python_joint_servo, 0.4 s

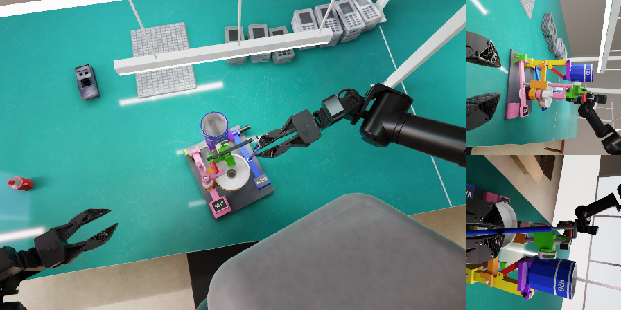R joints -55 -57 88 -89 -48 -28 56, 348 -55 188, -20 94 -27, 97 23 10, 7. L joints 36 78 -21 -77 68 -58 -63, 261 359 152, 35 -91 -23, -93 -36 0, 36. Camera 168 51 861, 27 -6 -96, -21 -98 0
right.servo_j([-0.968, -0.991, 1.531, -1.557, -0.834, -0.494, 0.981])
right.gripper.move(0.007)
left.servo_j([0.627, 1.361, -0.364, -1.339, 1.185, -1.011, -1.104])
left.gripper.move(0.036)

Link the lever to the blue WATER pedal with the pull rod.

right.servo_j([-0.968, -1.006, 1.531, -1.585, -0.848, -0.456, 0.947])
right.gripper.move(0.000)
left.gripper.move(0.037)
